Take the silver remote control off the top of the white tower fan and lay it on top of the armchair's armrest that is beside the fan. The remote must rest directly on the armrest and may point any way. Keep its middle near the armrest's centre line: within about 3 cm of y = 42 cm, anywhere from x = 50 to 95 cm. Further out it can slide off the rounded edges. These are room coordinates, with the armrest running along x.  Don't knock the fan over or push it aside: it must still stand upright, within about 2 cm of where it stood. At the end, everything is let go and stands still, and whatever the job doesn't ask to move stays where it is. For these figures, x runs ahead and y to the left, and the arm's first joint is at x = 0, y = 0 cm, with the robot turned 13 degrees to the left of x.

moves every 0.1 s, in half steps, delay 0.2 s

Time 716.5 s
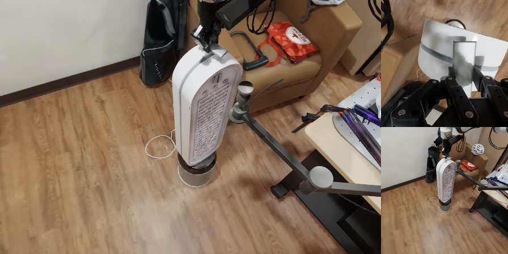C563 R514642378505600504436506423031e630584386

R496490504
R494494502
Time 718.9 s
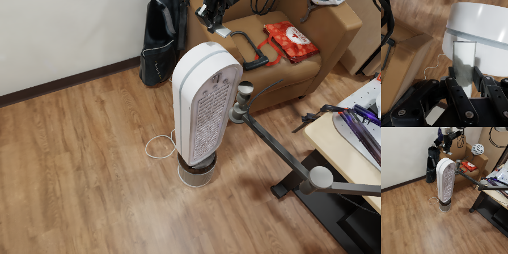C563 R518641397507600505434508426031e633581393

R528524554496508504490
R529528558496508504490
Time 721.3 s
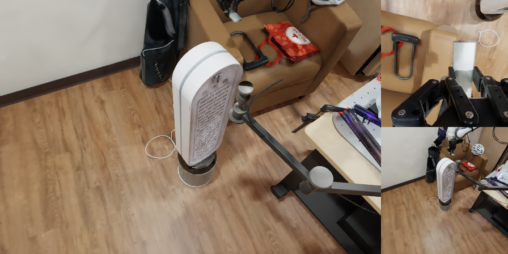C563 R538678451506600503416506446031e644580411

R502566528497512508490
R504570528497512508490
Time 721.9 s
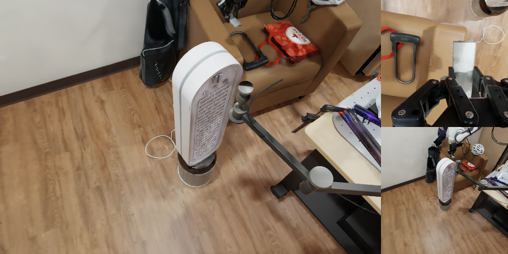C563 R541692460505600502413505451031e642585416

R500580526499516508490
R500588530499516508490
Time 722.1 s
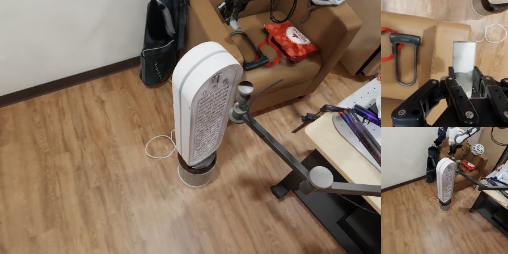C563 R542697462505600501412505453031e641587418

R500572524500514506490
R500578522500514506490
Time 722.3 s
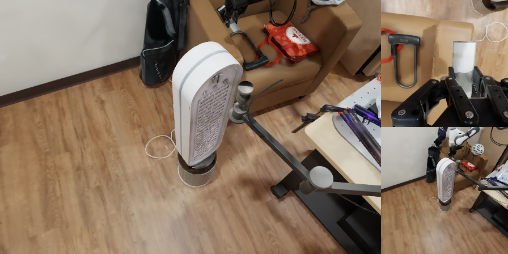C563 R542702464504600501411504455031e640589419

R496582520500514506490
R494592523500516506490
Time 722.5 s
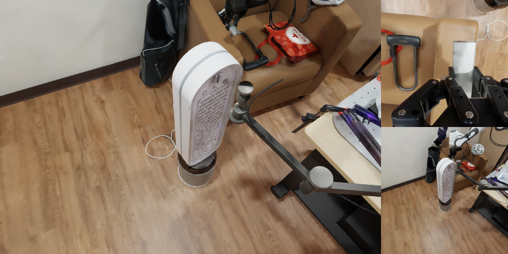C563 R543708466504600500410504457031e640591421

R491574519500514506490
R489578517500510506490
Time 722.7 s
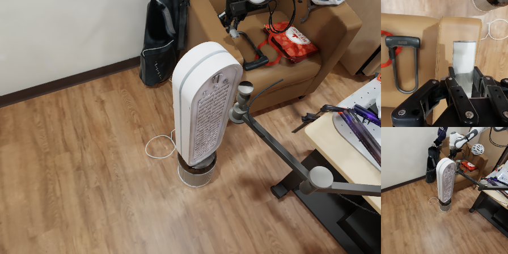C563 R544713467504600500409503459031e639594422

R487574513502508506490
R485572513502508506490
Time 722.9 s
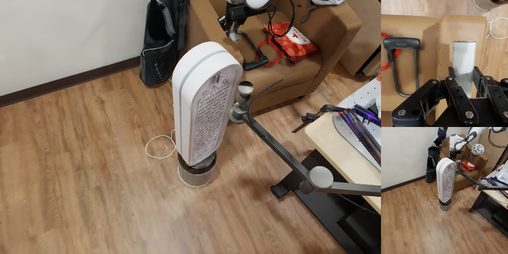C563 R545719468504600499408503460031e638597423

R485568511502506506490
R485560509502506506490
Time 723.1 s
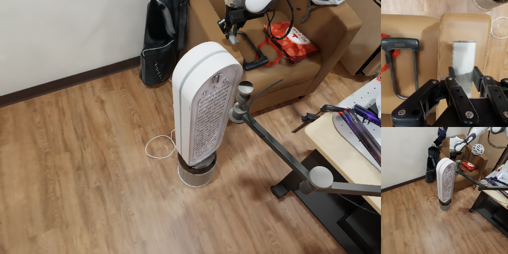C563 R545723468504600499408503461031e637600424

R485542507502506506490
R485534507502506506490
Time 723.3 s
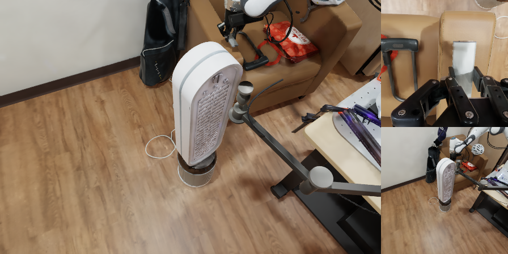C563 R545728469503600499408503461031e636602425

R484530505502506504490
R486528505504506504490
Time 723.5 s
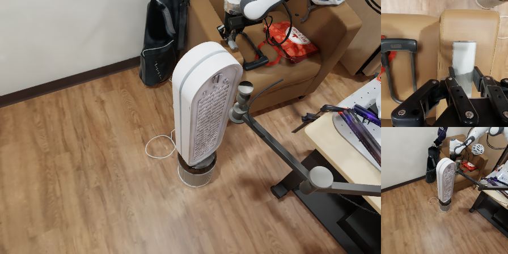C563 R545730469503600499408502461031e636604426

R486530503504506504490
R486530503504506504490
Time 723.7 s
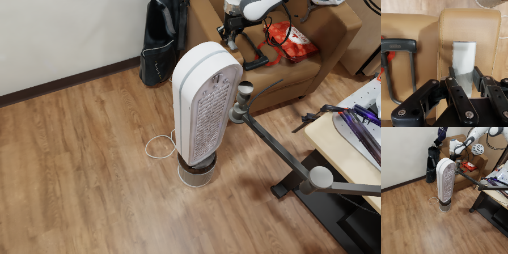C563 R545731469503600499408502461031e635605426

R486530503502506504490
R486530503502506506490
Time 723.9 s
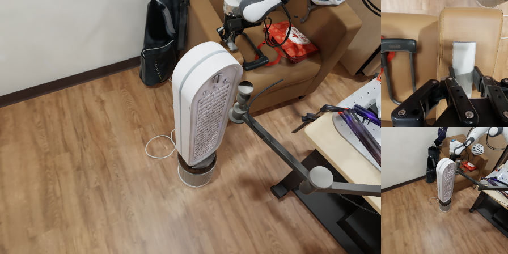C563 R545733469503600499408503461031e635606426

R486524503502506506490
R486518503504506506490
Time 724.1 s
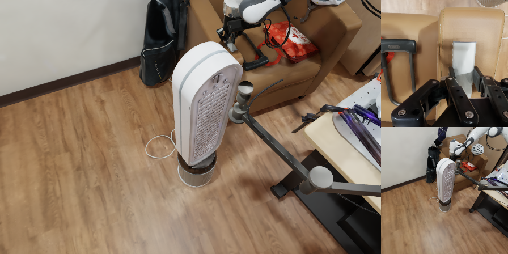C563 R545734469503600499408503461031e635607426

R486514503504504504490
R488510503504504504490
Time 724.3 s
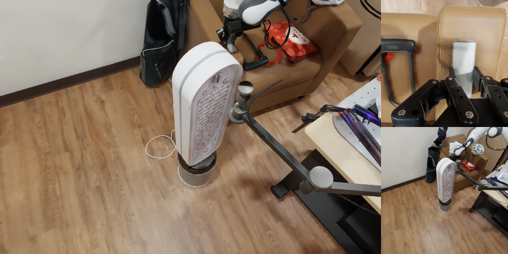C563 R545735469503600499408502461031e635607426

R488510503502506504490
R488510503502506504490
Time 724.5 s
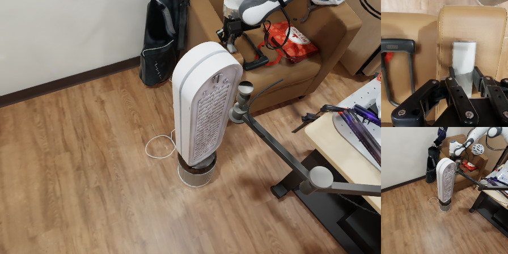C563 R544735469503600499408502461031e634608426

R490510503502504504490
R494508500
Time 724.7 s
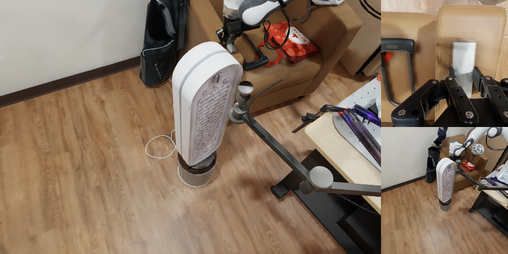C563 R544736470502600499408502462031e634608426

R496504500
hold
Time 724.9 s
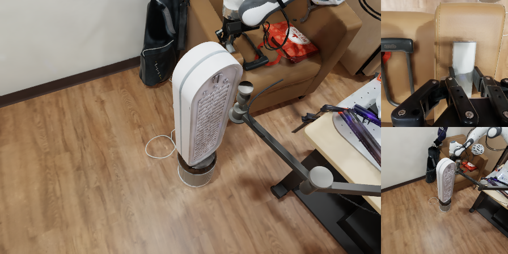C563 R543736470501600500407501463031e634609426

hold
hold
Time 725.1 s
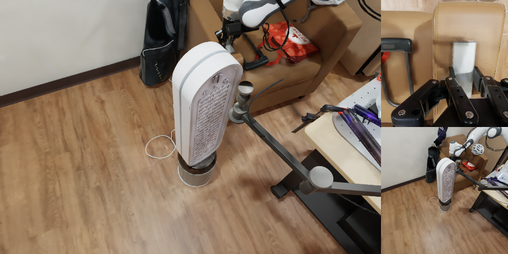C563 R543737470501600500407501463031e634609426

hold
hold
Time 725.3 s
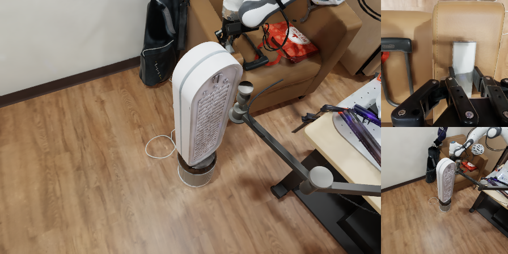C563 R543737470501600500407501463031e634609426

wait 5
R502498498500500498527
R502498498500500498527
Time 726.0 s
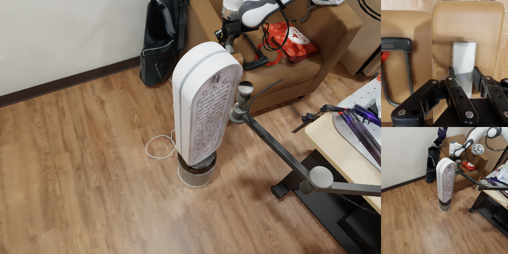C563 R543737470501600500407501463031e634609426

R502498498500500498527
R504496500500500498520
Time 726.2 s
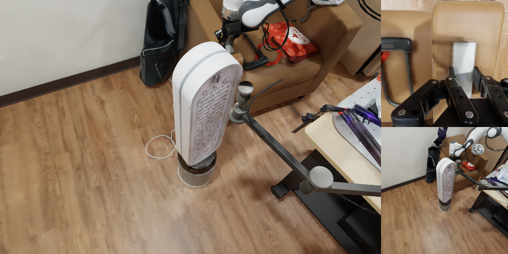C563 R543737470501600500407501463038e634609426

R504492500500500498510
R504488500
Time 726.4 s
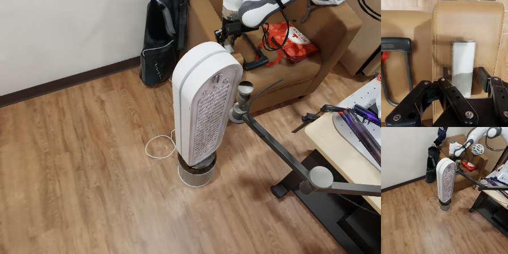C563 R543737470501600500407501463057e634609426

R504464500
R504440500
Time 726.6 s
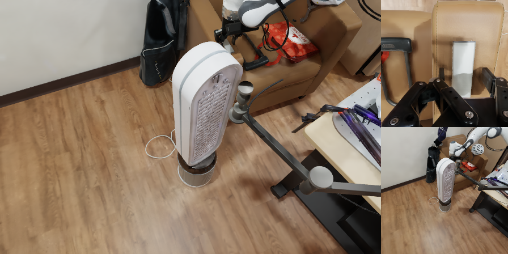C563 R543737470501600500407501463058e634609426

R506398498
R509366493
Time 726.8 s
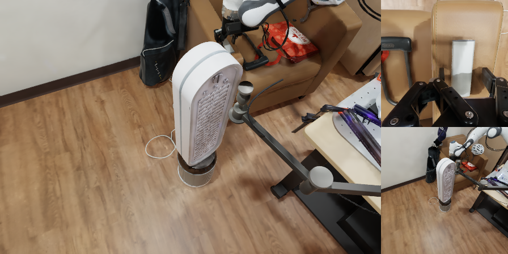C563 R542735471500600501407501463058e634608426

R511390487
R516426479494500498500
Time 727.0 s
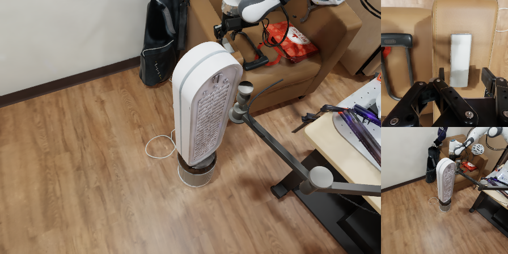C563 R541727472501600503407502463058e635604425

R520468474492502499500
R520496474490502499500
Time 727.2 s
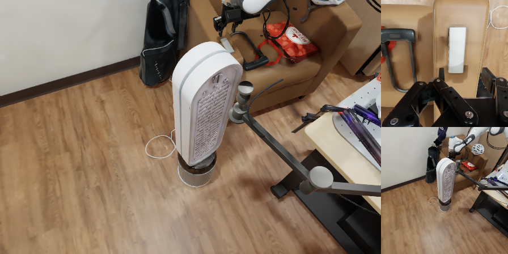C563 R540718473501600505407502462058e636600424

R518504476490502499500
R514502479490502501500
